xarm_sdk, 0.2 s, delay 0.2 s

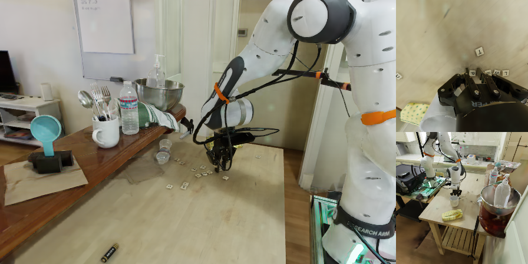R 450 -205 12, -1 0 -100, 59 81 0, 31. Camera 209 639 517, 36 -86 -37, -92 -40 4
arm.set_servo_cartesian([450.4, -205.3, 12.3, -179.9, -0.3, 143.8])
arm.set_gripper_position(299)

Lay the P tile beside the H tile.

arm.set_servo_cartesian([452.0, -205.2, 17.0, -180.1, -0.2, 144.0])
arm.set_gripper_position(95)
